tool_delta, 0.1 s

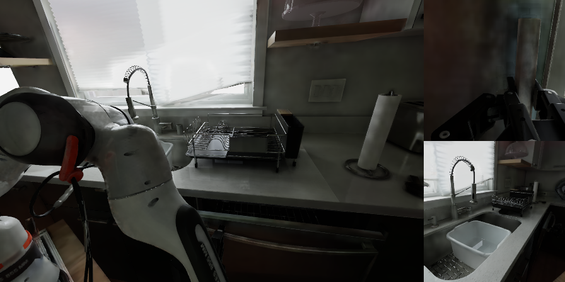R 5 514 415, 25 1 97, 2 -100 1, 21. Camera 417, -2 40 92, 100 5 0

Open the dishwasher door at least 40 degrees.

R500496484501503498479
